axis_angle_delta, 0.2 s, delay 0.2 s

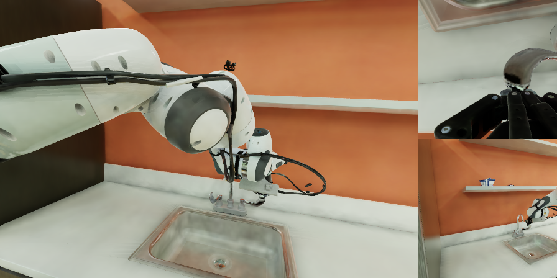R 791 -354 91, 50 -11 -86, 15 99 -4, 0. Camera -76 -352 454, 95 28 -15, 29 -96 5

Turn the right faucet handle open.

position: -5.4 1.5 -0.3; rotation: 0.37 0.91 -0.18 1.9; gripper: 0.0
